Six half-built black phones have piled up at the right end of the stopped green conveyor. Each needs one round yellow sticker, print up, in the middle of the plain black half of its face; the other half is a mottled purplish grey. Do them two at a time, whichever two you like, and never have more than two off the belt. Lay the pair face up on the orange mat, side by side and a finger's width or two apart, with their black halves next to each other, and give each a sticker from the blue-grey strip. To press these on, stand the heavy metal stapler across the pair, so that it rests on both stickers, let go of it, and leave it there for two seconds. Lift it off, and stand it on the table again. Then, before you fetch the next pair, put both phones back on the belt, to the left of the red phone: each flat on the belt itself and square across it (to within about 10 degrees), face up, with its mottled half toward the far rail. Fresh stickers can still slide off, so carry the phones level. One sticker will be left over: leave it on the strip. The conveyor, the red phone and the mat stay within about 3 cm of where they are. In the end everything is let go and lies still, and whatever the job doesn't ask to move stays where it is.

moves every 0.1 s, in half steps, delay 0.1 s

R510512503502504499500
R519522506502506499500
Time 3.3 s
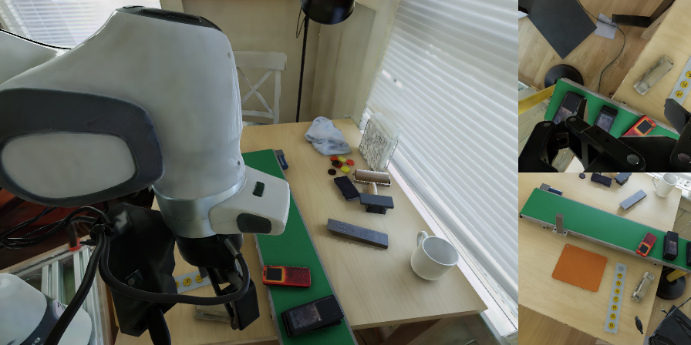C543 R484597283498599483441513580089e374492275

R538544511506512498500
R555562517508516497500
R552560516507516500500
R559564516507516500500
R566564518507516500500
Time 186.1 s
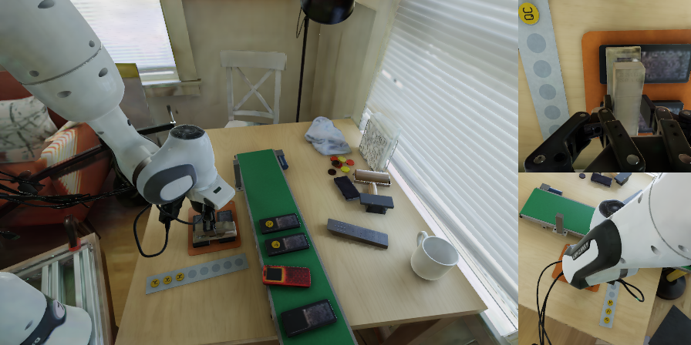C543 R462660359499600500483500599049e416501315

R495502494498500501508
R495502494
R495502494
R495502494
R495502494
R496502495
R499500496
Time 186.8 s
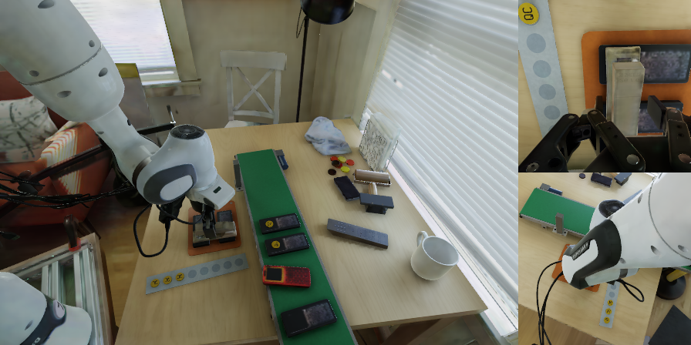C543 R461660358499600500483500599056e416501315

hold
hold
hold
hold
hold
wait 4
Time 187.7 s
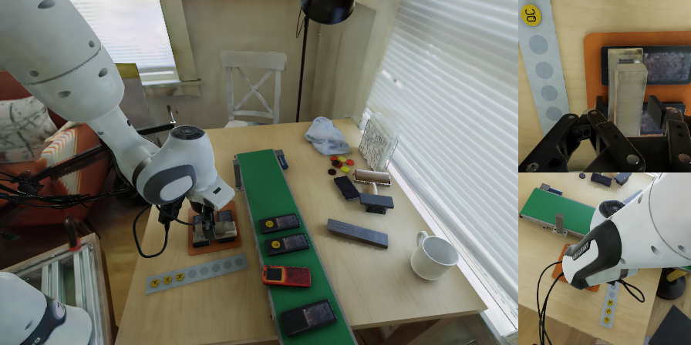C543 R462660358498600499483501599056e416501315

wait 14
R499500498500500500460
R499500498500500500460
R499500498500500500461
R499500498500500500472
R499500498500500500483
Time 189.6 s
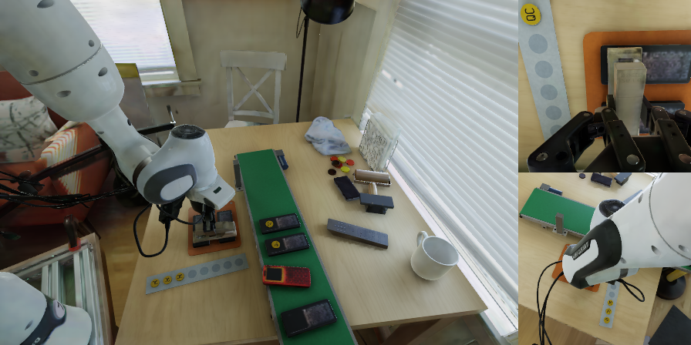C543 R462660358498600499483501599029e416501315

R497500500500500500486
R497500500500500500486
R497500500500500500486
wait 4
R497488500
R497476500
R500460500
R504444502
R505448504
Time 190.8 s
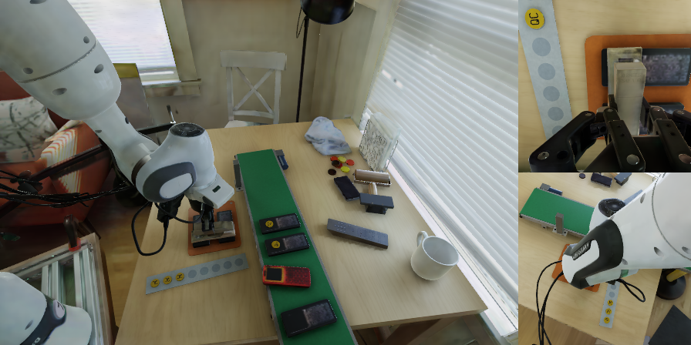C543 R461658358497600498483502599029e415500313

R505460504
R509474488503502498490
R514486475503506498490
R525492449502508499490
R536492431503510498490
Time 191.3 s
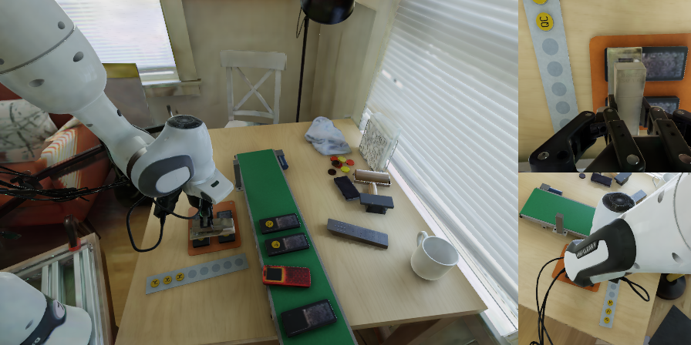C543 R461654355497600498485502599029e412497309

R534490442503508498490
R540488436505506496490
R542488432506504495490
R542488429506502495490
R546488421506504495490
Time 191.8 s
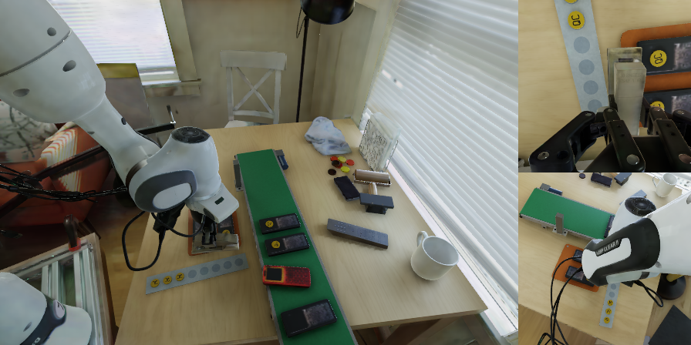C543 R466654341496600497493503600029e413496305

R548488417506504495490
R546488424506504495490
R547492423506504495490
R549496422506504495490
R548500424505504494490
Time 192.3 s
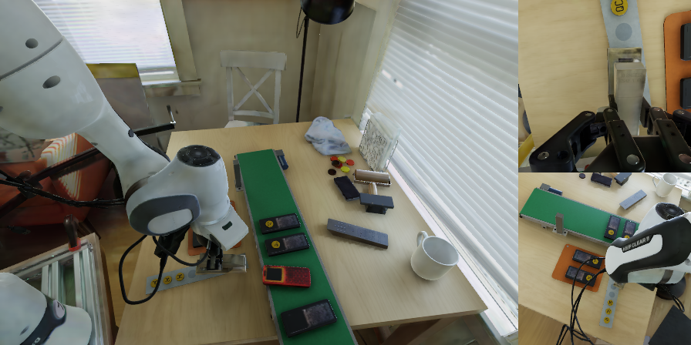C543 R471654326495600497498503600029e414496300

R546512428507506492490
R544522438507506492490
R540528446505504494490
R537530455504502495490
R535532467502502496490
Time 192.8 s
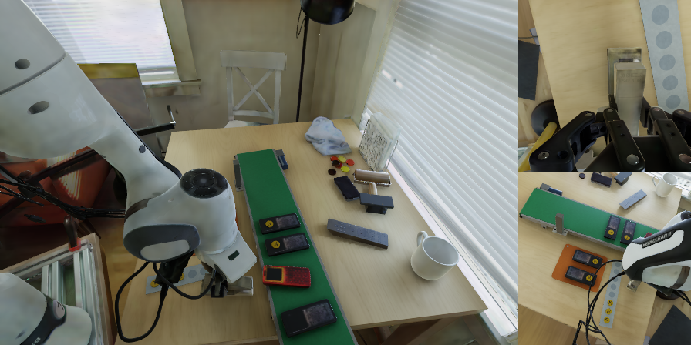C543 R475657314496600499503501600029e417497298

R534532475
R535530484504502495490
R536528488502500493490
R536526488502500493490
R534520492502500493490
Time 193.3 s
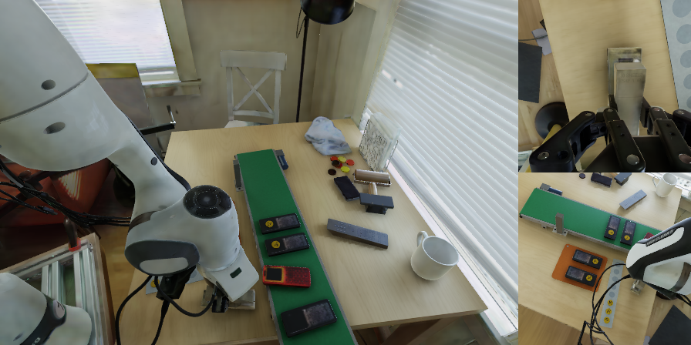C543 R476661309496600499505501600029e421498299

R530520497504498495490
R526520501504498495490
R524520502504498495490
R524518502502498493490
R526514501502498493490
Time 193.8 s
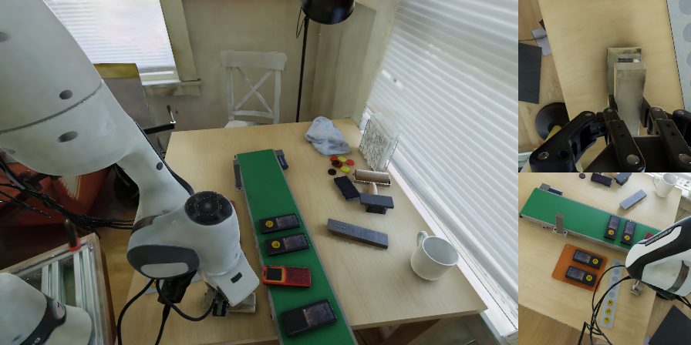C543 R476663309496600499506501600029e424500300

R526510501502498493490
R526508501504498495490
R526508501504498495490
R527508500504498495490
R524508499
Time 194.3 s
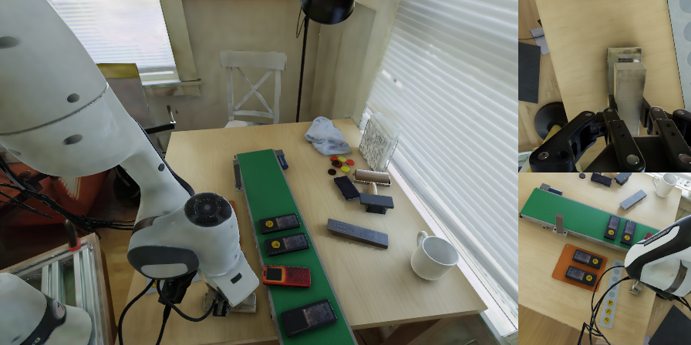C543 R477663309497600500506500600029e425500300

R517506500
R508504501
hold
hold
hold
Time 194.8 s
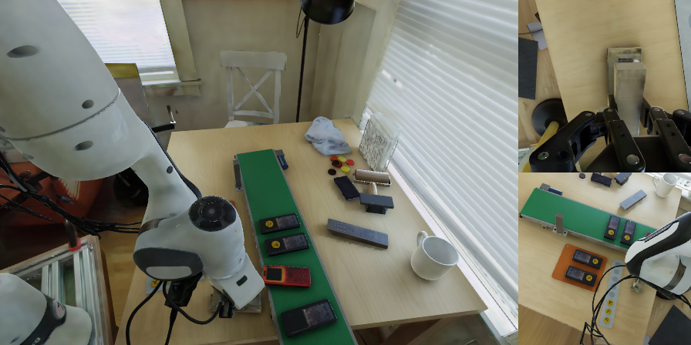C543 R480665309498600500505500600029e427502300

hold
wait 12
R497498500500500500530
R497498500500500500530
R499498498500500500530
R496500498498500501520
